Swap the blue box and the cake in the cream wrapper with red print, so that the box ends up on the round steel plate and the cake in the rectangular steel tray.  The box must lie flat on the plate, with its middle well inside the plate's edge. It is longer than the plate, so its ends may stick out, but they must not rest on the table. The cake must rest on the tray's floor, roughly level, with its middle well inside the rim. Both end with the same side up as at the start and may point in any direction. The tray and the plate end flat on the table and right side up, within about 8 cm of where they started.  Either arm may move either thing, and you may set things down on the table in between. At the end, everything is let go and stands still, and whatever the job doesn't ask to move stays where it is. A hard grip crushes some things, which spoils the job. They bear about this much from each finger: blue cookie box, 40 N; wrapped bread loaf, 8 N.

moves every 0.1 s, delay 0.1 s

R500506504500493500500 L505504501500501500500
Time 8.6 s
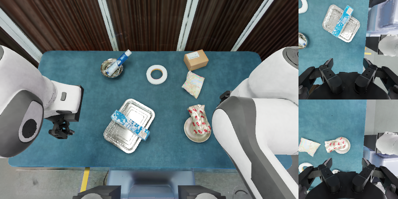C567 R559638286499600496496496400085e558549171 L434634288499600500500500400085e433550169

R501513507500487500500 L509507502500503500500
R501520512501479500500 L518514504500506500500
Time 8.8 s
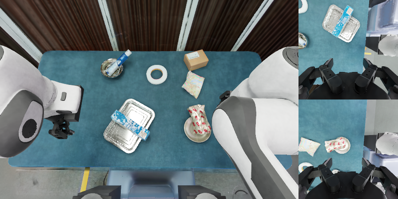C567 R559638286499600496499496400085e558549171 L434634288499600500500500400085e433550169

R502527515500475500500 L525521507500508500500
R503533517500473500500 L531527508500510500500
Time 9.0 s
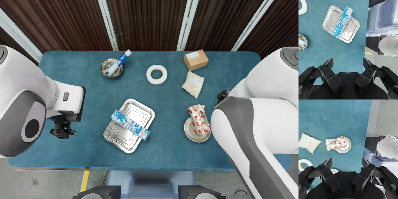C567 R558639287499600497508497400085e559548172 L435634288499600500497500400085e432550169

R504535517500472500500 L533531508499510499500
R504535518500471500500 L534532508499511499500
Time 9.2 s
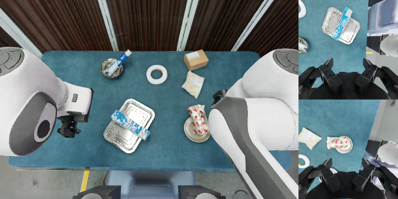C567 R558643290499600497521497402085e560547175 L439637289498600501493501400085e432549172

R504534517500471500500 L534531508499511498500
R504533517500471500500 L534531508500511498500
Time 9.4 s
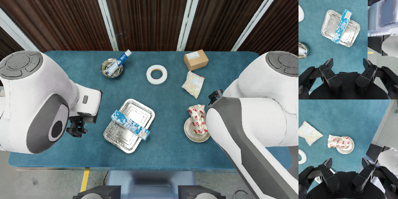C567 R559647292499600497534498406085e561546180 L444641290498600500488500401085e431547175

R504533517500471500500 L534530508500511498500
R504533517500471499500 L534530508500511498500
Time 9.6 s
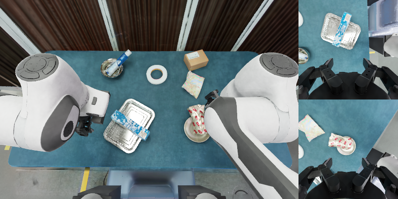C567 R559651294499600498547498412085e562544184 L448645292498600501483500401085e431546178

R503534516500471499500 L534530508499511498500
R503535515500471499500 L534531508499511498500
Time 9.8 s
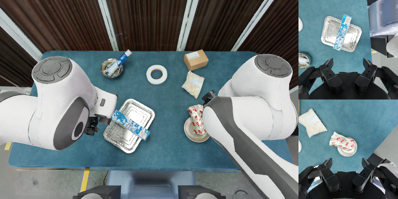C567 R559654296499600498559499419085e563543188 L453648293498600501478500402085e431545182

R503535515500471500500 L534532507499511498500
R504536514500471500500 L533533507499511498500
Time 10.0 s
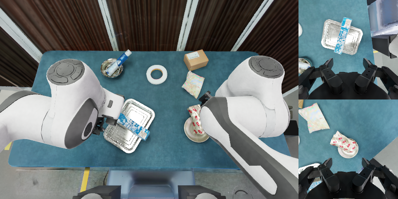C567 R559658298500600498569499428085e563543192 L457652294498600501474500404085e432544186

R504536513500471499500 L532533507499511498500
R504536512500471499500 L530534507499511498500
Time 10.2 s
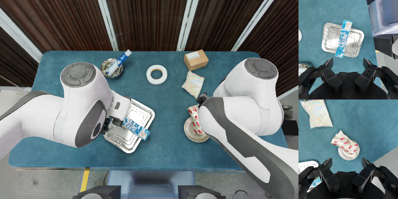C567 R559662300499600499579500438085e564542197 L461656295498600501469500405085e433543190

R504536511500471499500 L528536507499511498500
R504536510500471499500 L526537507499511498500
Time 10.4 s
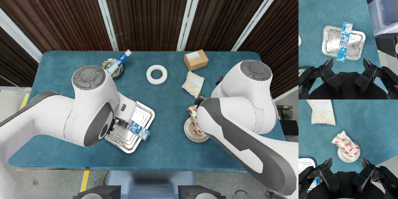C567 R559667302500600499587500450085e563542202 L465661295498600501464500407085e434542195

R504537509500471499500 L524539507499511499500
R504537508500471499500 L521540506499510499500
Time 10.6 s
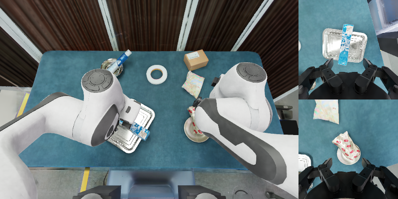C567 R559671303500600499593500462085e563541206 L468665296499600501459500409085e435542200

R503535506500473499500 L518539505499510499500
R503529505500479500500 L513532505499508499500
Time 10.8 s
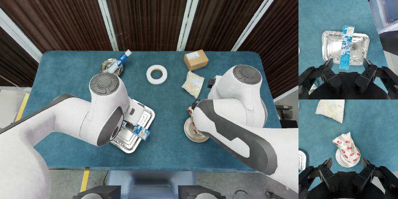C567 R559675304500600499597500476085e563542211 L471670297499600501455500410085e437541205

R502526504501482500500 L509528504499508499500
R502523503501484500500 L507523504499507499500
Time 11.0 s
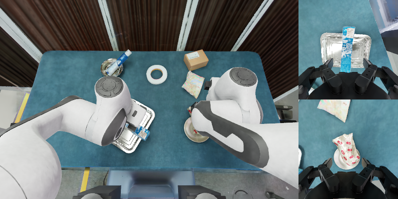C567 R560679305501600499599499486085e562542214 L472675297499600500452500412085e438542210

R501521502501485501500 L506520504500506499500
R500520501500487501500 L506518504500506500500
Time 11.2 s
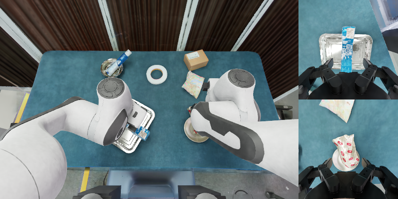C567 R560681305501600500600499494085e561542217 L473678297500600500450500413085e439542213

R500517500500490501500 L505514503500505500500
R500516500500491501500 L504512503500505500500
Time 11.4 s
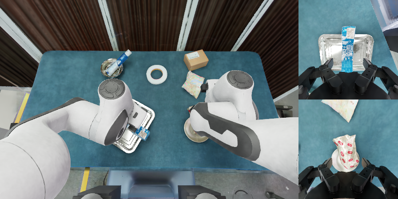C567 R560683305501600500600499500085e561542218 L473680297500600500449500414085e439542215

R500516501500491501500 L504511503500504500500
R500517501501491501500 L503511503501504500500
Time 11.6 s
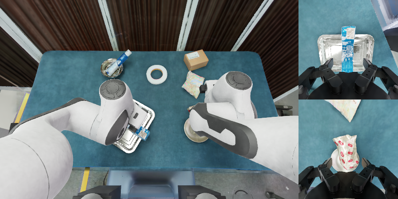C567 R560684305501600500600499504085e561543220 L473681297500600499448499415085e440542216

R500517500501491501500 L503511502501504500500
R501515500500493501500 L503509502501504500500
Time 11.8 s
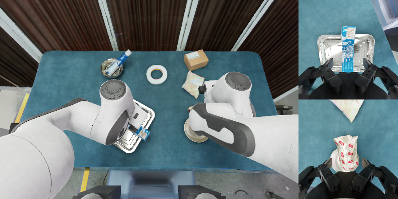C567 R560685306501600500600499509085e560543221 L474682297500600499447500415085e440542217

R501512499500496500500 L502507501500503500500
R501509499 L502506501
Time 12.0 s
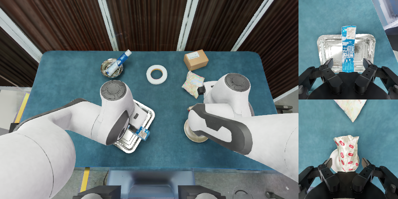C567 R560686305500600500599500512085e560543222 L474683298500600499447500415085e440543218

R501507500 L502505501
R501507500 L502504501
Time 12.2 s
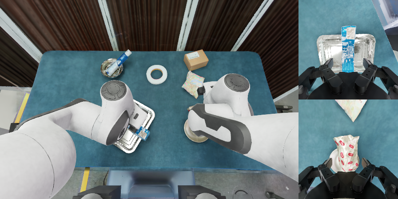C567 R560687305501600500599500512085e560543223 L474683297500600499447500416085e440543218

R501507500 L502504501
R501506499 L502503501
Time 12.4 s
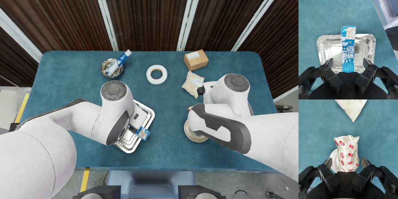C567 R560687306501600500599499513085e560543223 L474684298500600499446500416085e440543219

R500505499 L501502501
R500503499
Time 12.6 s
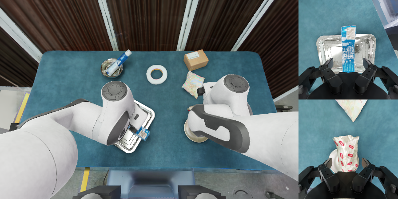C567 R560688305501600500599499513085e560543224 L474684298500600499445500416085e441543219

hold
hold
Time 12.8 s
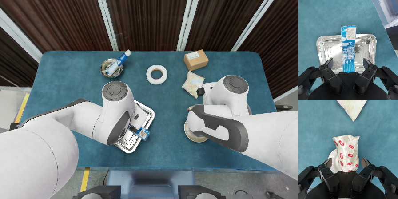C567 R560689305501600500599499513085e559544225 L474684298500600499445500417085e441543220

hold
hold
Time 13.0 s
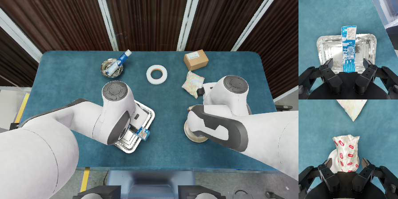C567 R560689305501600500599499513085e559544225 L474684298500600499445500417085e441543220

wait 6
R499505500 L499505499500500500487
R499511501 L499511498500499500487
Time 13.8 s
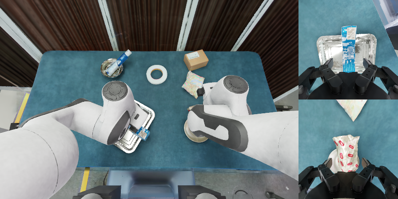C567 R560689305501600500599499513085e559544225 L474684298500600499445500417084e441543220

R499520501 L498520498500498500490
R499527500 L498526497
